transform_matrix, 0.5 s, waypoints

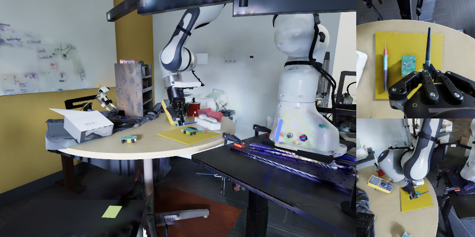R 443 132 66, -30 -2 -95, -10 99 2, 11. Camera -335 761 304, 77 -60 -21, -62 -79 -1
matrix: -0.949 -0.104 -0.298 0.443 -0.104 0.994 -0.016 0.132 0.298 0.016 -0.955 0.066; gripper: 0.011

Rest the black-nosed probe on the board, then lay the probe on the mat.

matrix: -0.995 -0.089 -0.037 0.451 -0.088 0.996 -0.004 0.163 0.037 0.000 -0.999 0.042; gripper: 0.000
